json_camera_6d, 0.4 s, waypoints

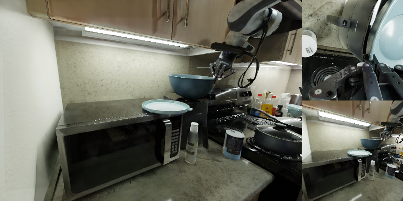R 348 -103 658, -23 87 43, -64 -47 61, 6. Camera 440, 3 -98 -22
{"arm": {"position": [0.348, -0.103, 0.658], "rotation": [-0.731, 0.133, -0.670, -0.641, -0.469, 0.607], "gripper": 0.006}}

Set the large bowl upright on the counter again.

{"arm": {"position": [0.433, -0.113, 0.521], "rotation": [-0.602, 0.159, -0.783, -0.758, -0.422, 0.497], "gripper": 0.000}}
